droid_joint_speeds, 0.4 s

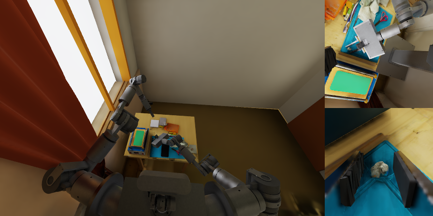R joints 137 -99 -119 -39 18 43 -11, 544 124 27, 47 56 -68, 76 -64 0, 31. L joints -24 111 -41 34 -76 103 46, 571 138 418, -28 -45 -85, -81 -35 46, 96. Camera -103 4 1277, 65 4 -76, 8 -100 1

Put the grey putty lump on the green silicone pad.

[0.00, 0.00, -0.01, 0.04, 0.01, -0.05, -0.01, 0.69, 0.00, 0.00, 0.00, 0.00, 0.00, 0.00, 0.00, 0.00]
